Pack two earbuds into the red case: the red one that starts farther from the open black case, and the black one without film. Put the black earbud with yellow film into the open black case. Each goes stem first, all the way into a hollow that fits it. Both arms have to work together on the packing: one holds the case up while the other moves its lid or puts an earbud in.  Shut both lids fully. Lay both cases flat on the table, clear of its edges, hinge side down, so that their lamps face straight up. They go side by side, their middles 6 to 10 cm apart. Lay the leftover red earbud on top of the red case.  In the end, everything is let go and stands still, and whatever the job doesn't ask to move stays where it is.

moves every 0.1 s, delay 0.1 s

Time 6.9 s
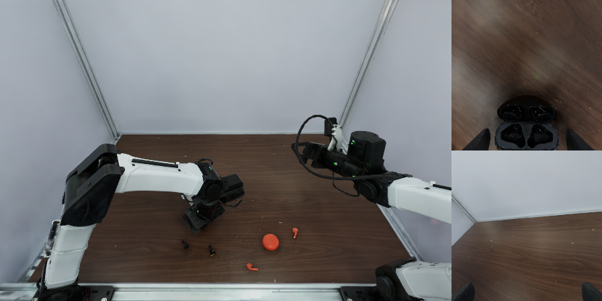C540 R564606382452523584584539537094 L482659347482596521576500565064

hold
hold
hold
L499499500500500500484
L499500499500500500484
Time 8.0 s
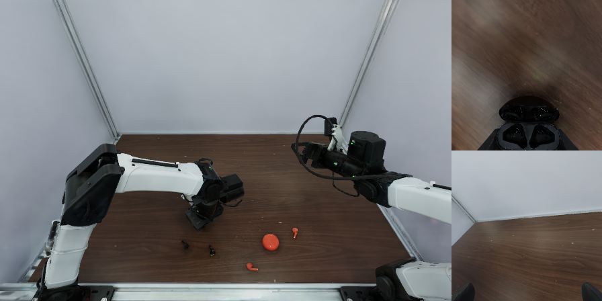C540 R564606382452523584584539537094 L482659347482596521576500565050

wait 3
L499497499
L499495499501500499490
L499487500502501497490
L499478501503502495490
L501475505504512494490
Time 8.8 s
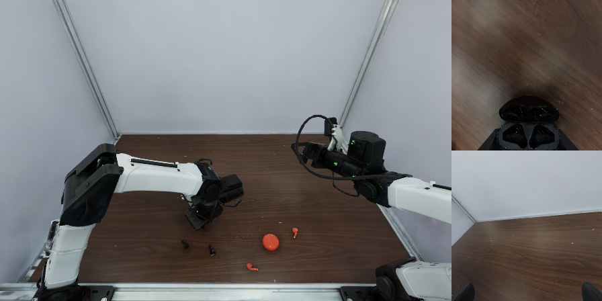C540 R564606382452523584584539537094 L481658347482596521576499565050

L502476510504521494490
L501486515503534497490
L501495520503543500490
L503502521503547502490
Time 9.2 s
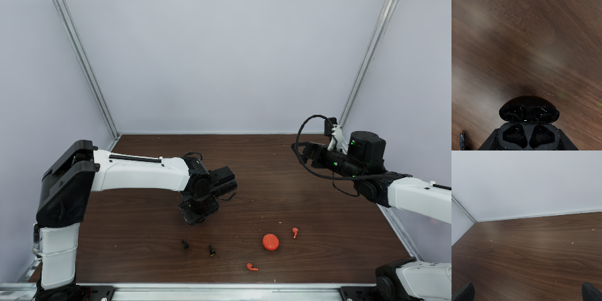C540 R564606382452523584584539537094 L479652349491596526588496547050

L507504520503548502490
L510508515501538501490
L512512511499529501490
L512512507499518500490
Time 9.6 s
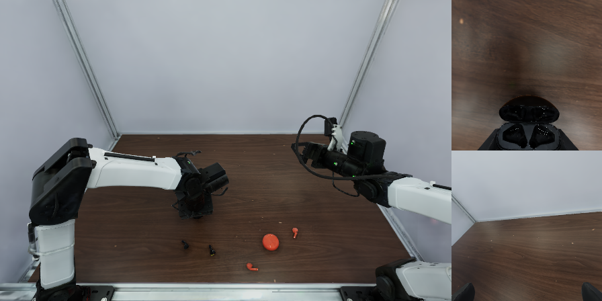C540 R564606382452523584584539537094 L478655353496596528599500516050

L510515504498512501490
L508515501498507501508
L506515500497505501500
L506510501498503499518
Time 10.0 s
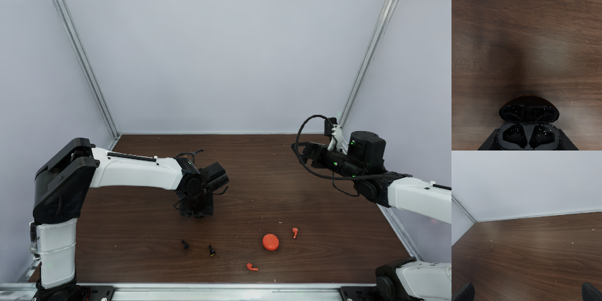C540 R564606382452523584584539537094 L479656354497596528600501506050

L507508501498503499517
L507508501498502499513
L506508501
L505507501
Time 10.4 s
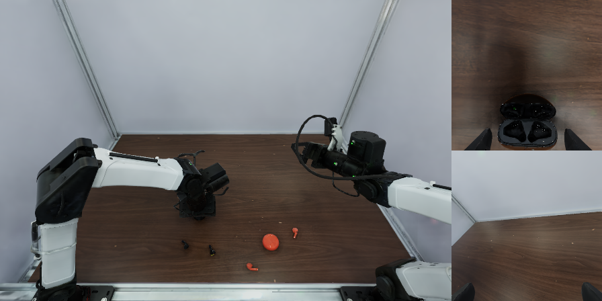C540 R564606382452523584584539537094 L480658354497596527600502504067

L505503502
L505499502501501498512
L504497502502500498512
L503496502507500499507
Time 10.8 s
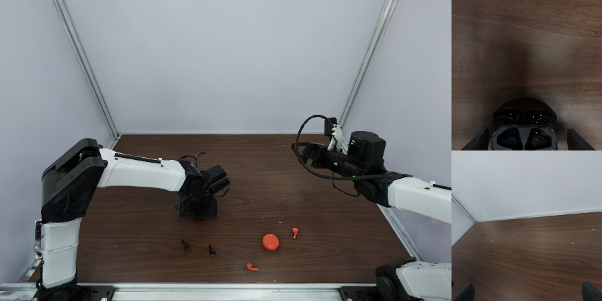C540 R564606382452523584584539537094 L480659354498597526600501503074

L502496501512500500500
L500495500520500500500
L496494499526500501500
L497488499531500499500
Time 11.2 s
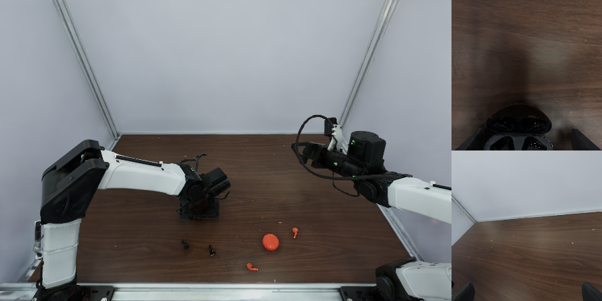C540 R564606382452523584584539537094 L481661355499594534600501502078

L498486503533499498500
L498485506534498497500
L499484507535497497500
L498482507535497497500
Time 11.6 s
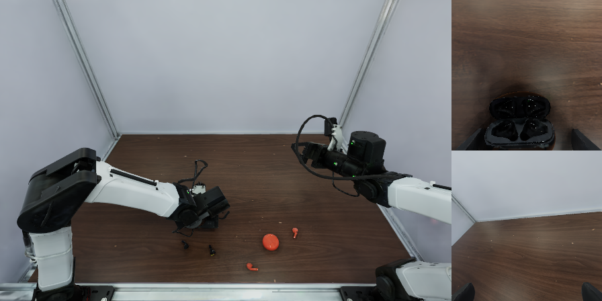C540 R564606382452523584584539537094 L481661353501582557600501498078

L498481507536497496500
L498481507535497496500
L498481507534497496500
L499485508528496498500
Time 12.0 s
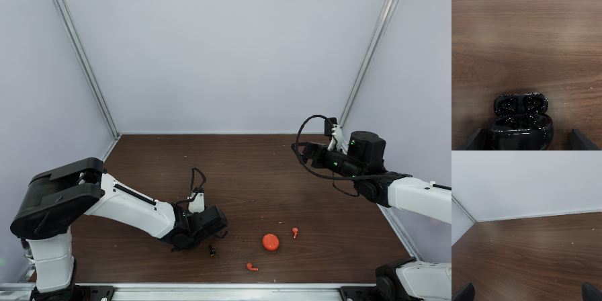C540 R564606382452523584584539537094 L481659354503563577600499497078

L497492508521496500500
L496497507514496501500
L493500505510496502500
L492500502507497502500
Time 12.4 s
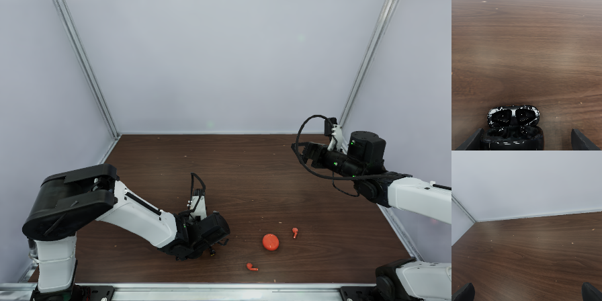C540 R564606382452523584584539537094 L483658356503550587600497498078

L492500500506497503500
L492498499505498503500
L492498498504498503500
L492498499504498502500
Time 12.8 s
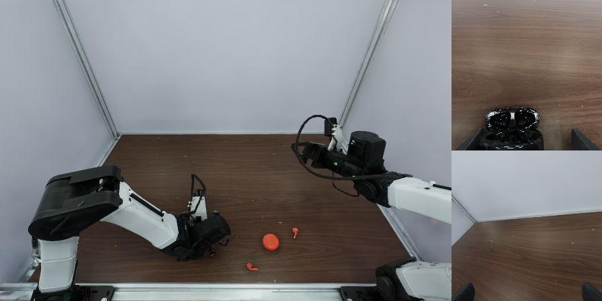C540 R564606382452523584584539537094 L483659357503548588600497498078

L492498498504498502500
L492499498503498502500
L494500498502499502500
L497499498
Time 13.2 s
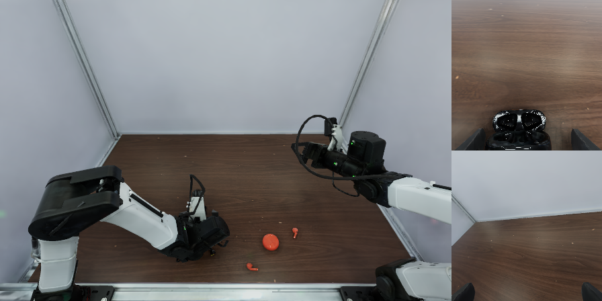C540 R564606382452523584584539537094 L481658357500545589600499500078

L499500499
hold
hold
hold
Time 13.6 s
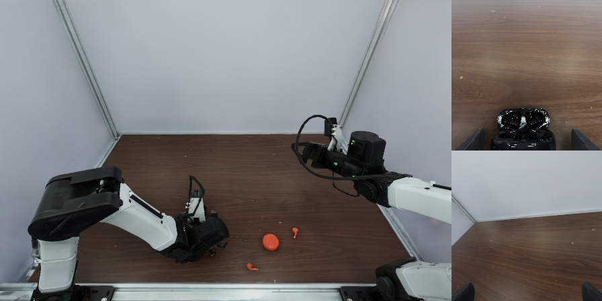C540 R564606382452523584584539537094 L480658356500545590600500500078

L500500499
hold
L498500498
L498499498
L498499498
L499497498
L500496499500500499483
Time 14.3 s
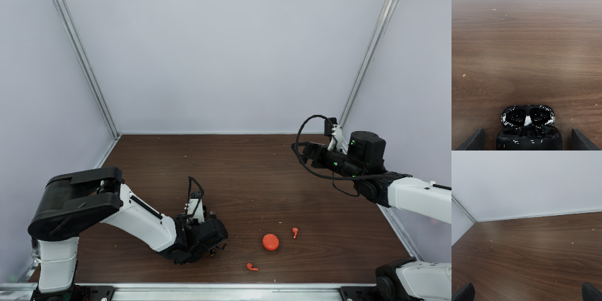C540 R564606382452523584584539537094 L479659356499545589600501500078

R499500500 L501495499500500499483
R494504495499500499500 L502495500500500498472
R489508490498501498500 L502495500500500498483
R479516480497501497500 L502495500500500498483
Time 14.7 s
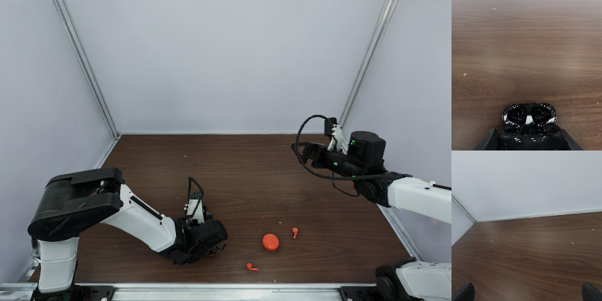C540 R563606381452523584584539538094 L479659356499545589600502500050

R472523471495502495500 L502495500500500498489
R468528465495503494486 L502493500500500498489
R468528464495505493486 L502491500501500497489
R470530464495507492481 L501486500501500496490
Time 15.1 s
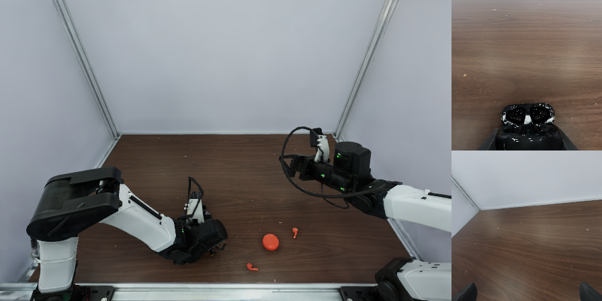C540 R551612372449528581584537540086 L479658356500545589600501500050

R472530465496508491490 L500482500501500495490
R474530466496508491484 L500479500501501494490
R475532467497508490489 L501479499501503494490
R475532466497508490483 L505480499498510494490
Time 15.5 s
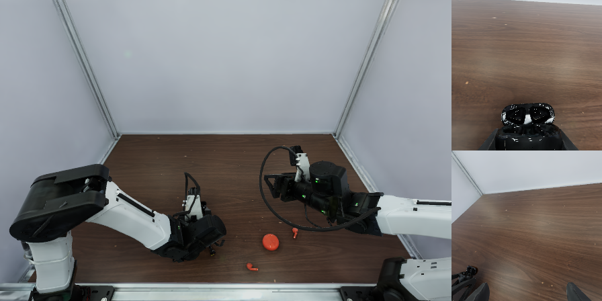C540 R537619359449535579586532541065 L480653356502543590600495500050

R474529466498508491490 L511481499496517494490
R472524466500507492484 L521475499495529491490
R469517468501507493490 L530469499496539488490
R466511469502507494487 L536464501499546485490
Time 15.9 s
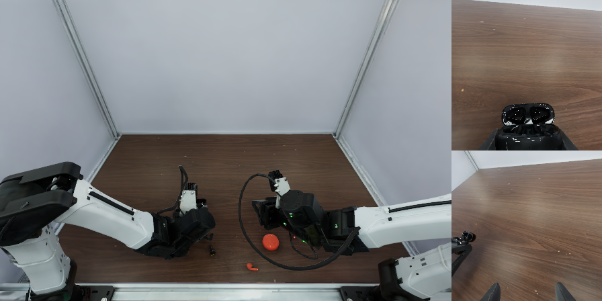C540 R526631345453544577588523541046 L480646354518545587598489486050

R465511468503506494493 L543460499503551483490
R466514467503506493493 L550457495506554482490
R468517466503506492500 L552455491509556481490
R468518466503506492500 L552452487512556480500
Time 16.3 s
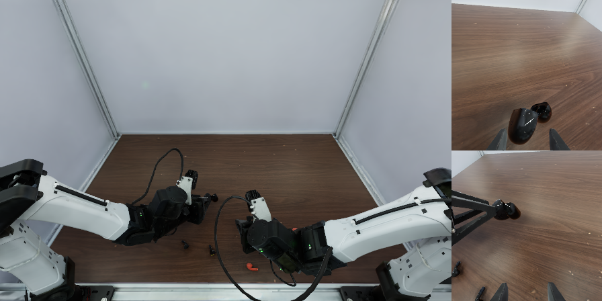C540 R510638331456547576589516542034 L488637357559541569580473447039

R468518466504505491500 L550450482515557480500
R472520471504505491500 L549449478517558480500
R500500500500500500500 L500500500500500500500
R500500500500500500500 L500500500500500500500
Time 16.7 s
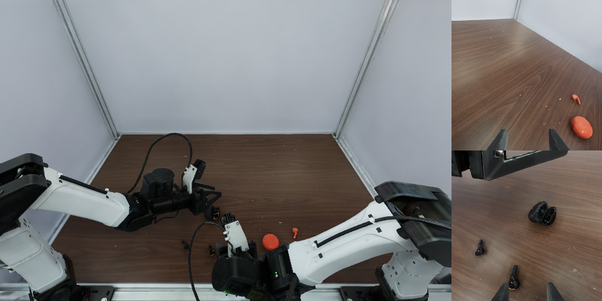C540 R499644321458550576590511543034 L497629356585529545553468421039

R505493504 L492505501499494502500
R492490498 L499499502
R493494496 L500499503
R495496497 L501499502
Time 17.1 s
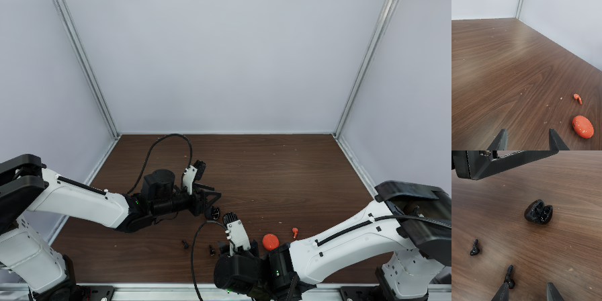C540 R501644323459551576590512541034 L495630355582531548557469424039

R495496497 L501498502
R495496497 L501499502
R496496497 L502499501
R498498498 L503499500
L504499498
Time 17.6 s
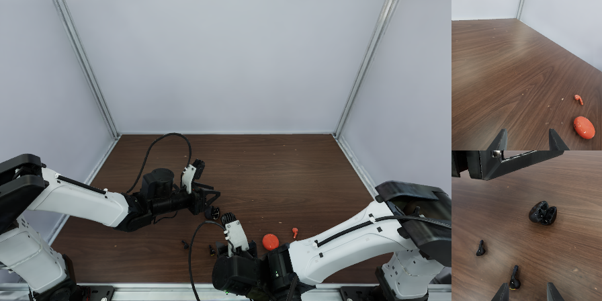C540 R499643322457550575590513542034 L495630356582530548556468424039

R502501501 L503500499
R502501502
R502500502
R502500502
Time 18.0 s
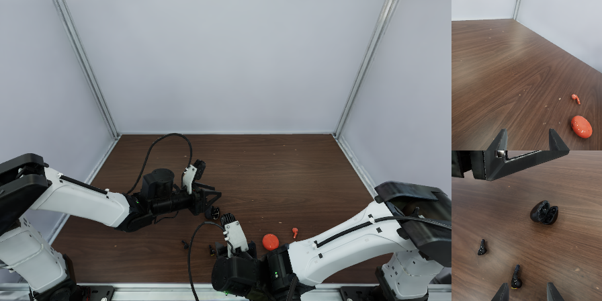C540 R499643322457550575590513543034 L496630355583529546554468422039

R502500501
R500502498502501498500 L497502501501502501500
R498504496504502497500 L493505500503505503500
R493511492506503496500 L484514500508514506517
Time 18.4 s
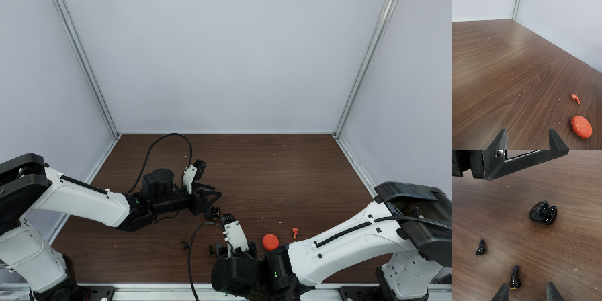C540 R499644322458550576590511542034 L496630356584529546554469422039

R490517490508505496500 L477522497512522510517
R491521494508505496500 L469531493516531512533
R494521499507505498500 L468534488519538514522
R499513504504505500500 L473536482519540512516
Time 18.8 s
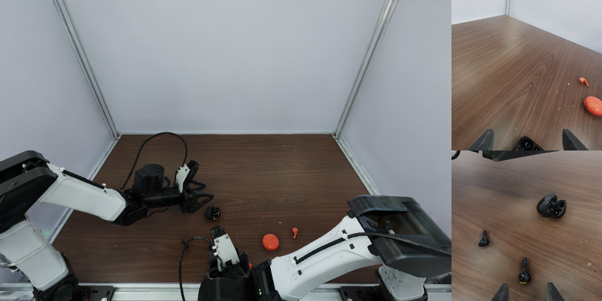C540 R495650318462547580591502542034 L487635360588531537543482412069

R499506506502504503500 L478537478517540511500
R497498504501503505500 L491535476512533508500
R497496504500503505500 L499528480509527505500
R498497504500502505500 L506517486505518501500
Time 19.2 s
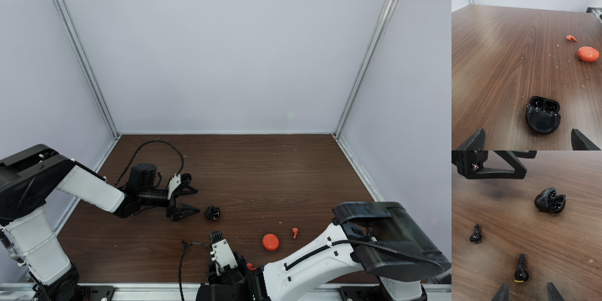C540 R495653319465546582591498541034 L479646358592537515516500401078

R499497504500502504500 L507511491503512500500
R500498504500502504500 L505504494500507500500
R501499504500502503500 L505499497500504499500
R501499503500502503500 L505495499500503499500
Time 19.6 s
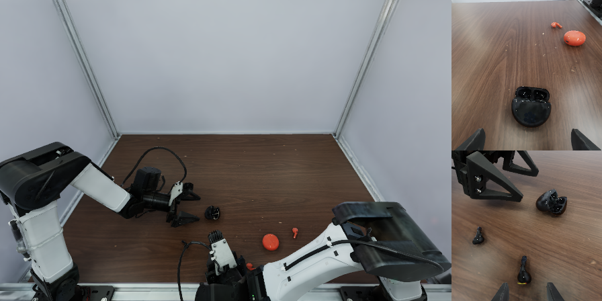C540 R494653319464545582591500540034 L480651355592539506505504400078

R501500502 L504496499
R502501501 L504496498
R502502501 L504496498
R503502501 L504497498
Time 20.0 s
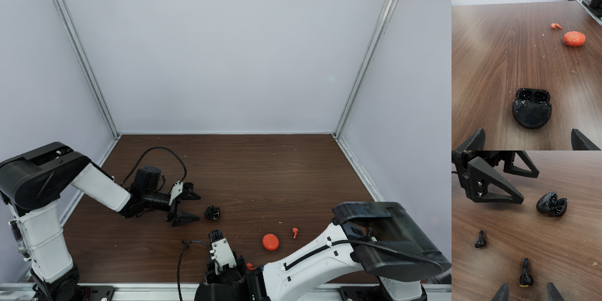C540 R494652319464544582592502539034 L480651355592538506504505400078

R503502501 L502499497
R503503501 L501501497
R503503501 L500502497
R502502501 L500501498
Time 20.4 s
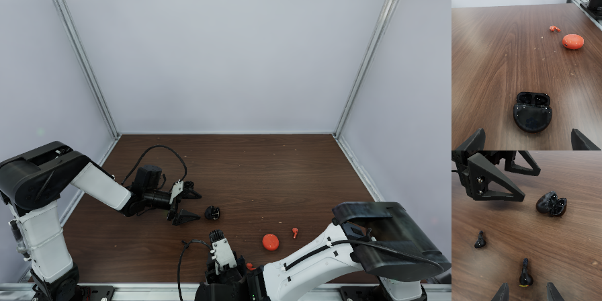C540 R494652319464544582592503539034 L481650355593537505503504400078

hold
hold
hold
hold
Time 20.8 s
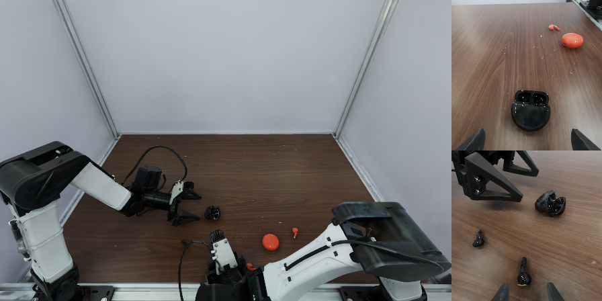C540 R494652319464544582592502539034 L481650355592538504503503400078

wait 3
R505497496498498499500
R511494493496496498500
R518491489493494498500
R518484486491492499500
R514481484490491501500
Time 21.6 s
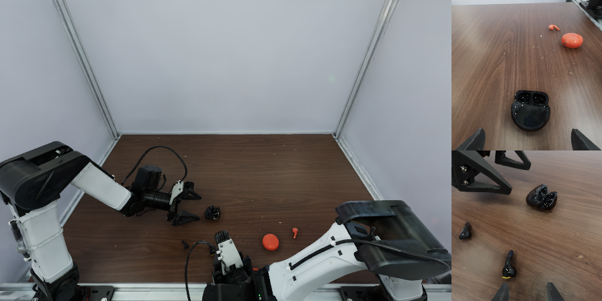C540 R499653319465547581592499540034 L481650355592538504503503400078

R510485484490491500500
R509495484491491498500
R508501485491491497500
R508503486492491497500
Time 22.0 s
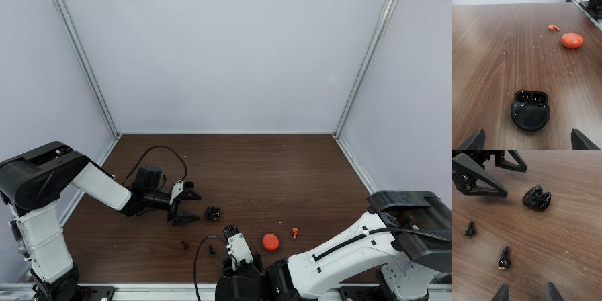C540 R504649318461551577590504543034 L481650355592538504503503400078

R505501487493492497500
R500501489494493499500
R496501492496494500500
R496503493496495500500
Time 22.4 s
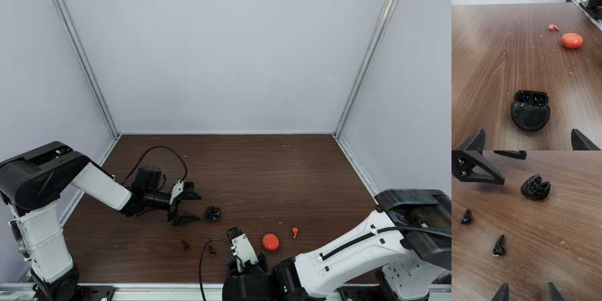C540 R506651316460555573589503546034 L481650355592538504503503400078

R494500494497495501500
R493498493497496501500
R494498493497496501500
R495499493497496500500
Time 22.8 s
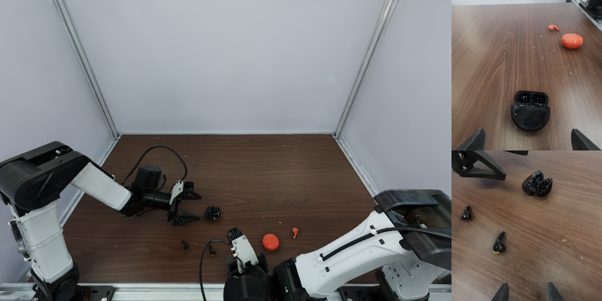C540 R506652316459556572588504548034 L481650355592538504503503400078

R495499494497496500500
R495498494498497500500
R496497496
R497496497
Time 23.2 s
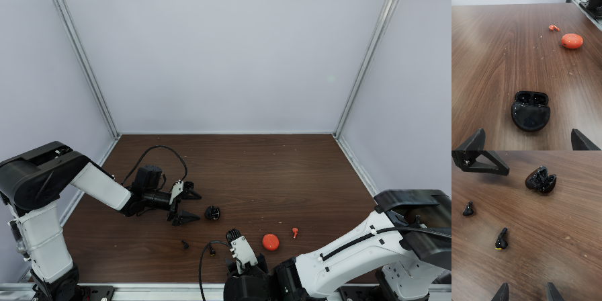C540 R506653315458557570587503549034 L481650355592538504503503400078

R497496499
R498495499
R498495500
R498495500
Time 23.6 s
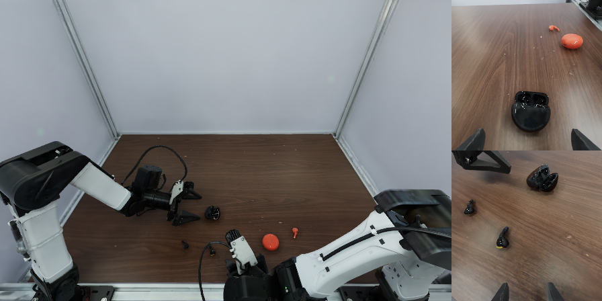C540 R506653315457558570587504550034 L481650355593538504503503400078

R498496500
R498498500
R499499500
hold
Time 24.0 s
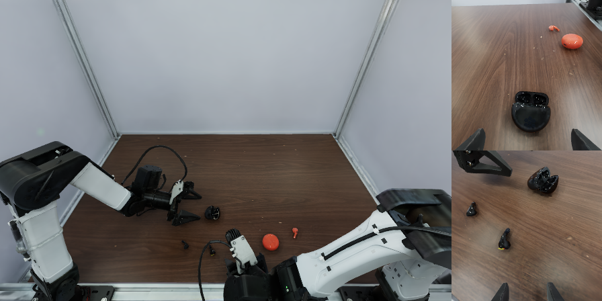C540 R505652315457557570586505550034 L481650355593538504503503400078

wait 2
R492496500502498501500 L502503500
R485492500505496502500 L504505500499501500500
R473493503507494503500 L510509501498502501500
R465496506510493504500 L515515501497504502500
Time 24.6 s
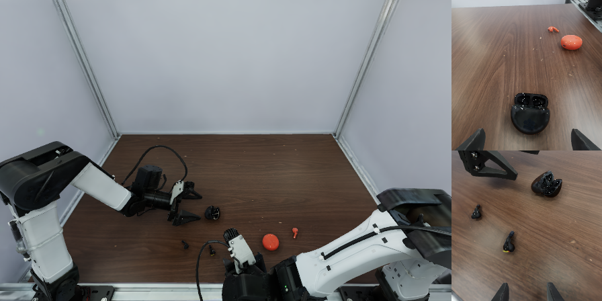C540 R503650315455556569585505552034 L481650355593537504502504400078

R472501506508495503500 L513515502497503502500
R480513510507497501500 L512518502497503502500
R488517514505500500500 L509517501497502502500
R490517516503502500500 L509515502497502502500
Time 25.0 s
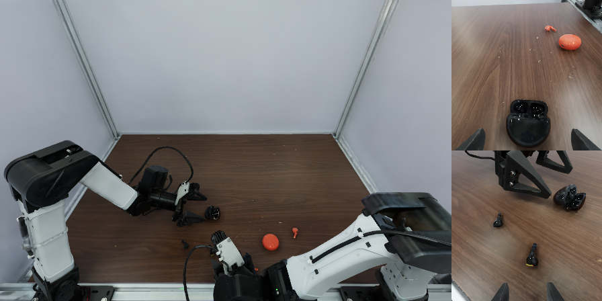C540 R495651314449551569581503558034 L485652355593538500499503400078

R492518515502503499500 L510514502498502502500
R492514513502503500500 L509513502498502501500
R493513512501503500500 L509514502498502502500
R496512510 L506513502497501502500
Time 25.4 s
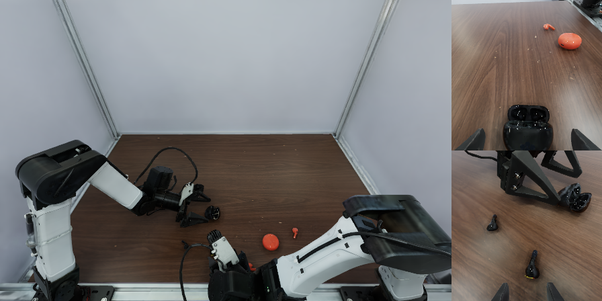C540 R493654318451551571582501557034 L488654355592538498497502400078

R497512510 L505512502
R497511510501502499500 L504511502498501502500
R496513510501503499500 L505513501497501502500
R498512509501503499500 L504513501498501502500
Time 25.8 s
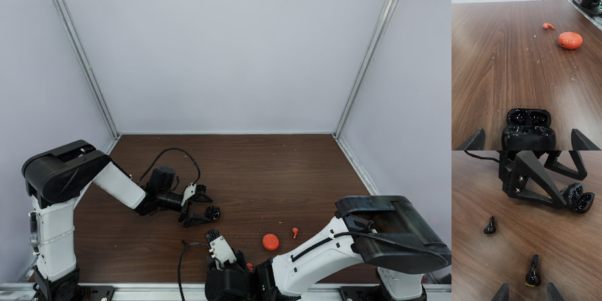C540 R492656319452551571583501556034 L490655355592538497496502400078

R499512509 L503512500497501502500
R500512509 L502512501497500502500
R500511509 L501510501
R500510507 L501511501
